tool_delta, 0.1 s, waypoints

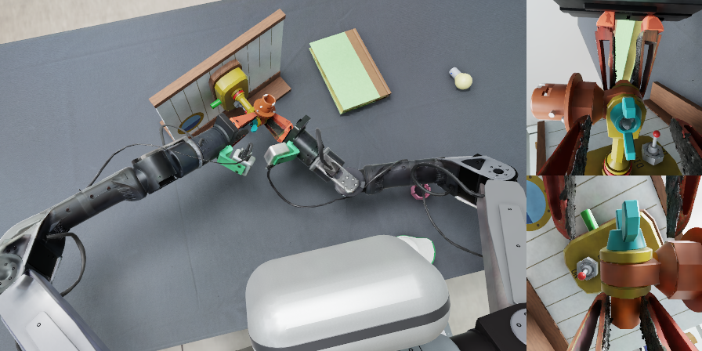R 12 854 372, -76 -9 64, 33 -90 27, 18. L -35 832 343, 69 43 58, -31 90 -29, 52. Camera 1029, 0 96 27, 100 0 0

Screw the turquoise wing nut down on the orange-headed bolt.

R500500500500500500482 L501498501500501404499
